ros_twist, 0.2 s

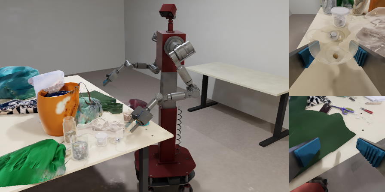R 525 -376 108, 76 0 -65, 0 -100 0, 74. L 348 503 62, 73 39 -57, 46 -89 -1, 62. Base. Head 51 47. Camera 435 2016 843, -12 -93 -34, -99 12 0

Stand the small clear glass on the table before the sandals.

right_twist: {linear: {x: 0.000, y: 0.000, z: 0.000}, angular: {x: 0.00, y: 0.00, z: 0.00}}
right_gripper: {position: 0.074}
left_twist: {linear: {x: -0.008, y: 0.011, z: 0.113}, angular: {x: 0.01, y: 0.03, z: -0.45}}
left_gripper: {position: 0.052}
cmd_vel: {linear: {x: 0.000, y: 0.000}, angular: {z: 0.00}}
head: {pan: 0.00, tilt: 0.00}
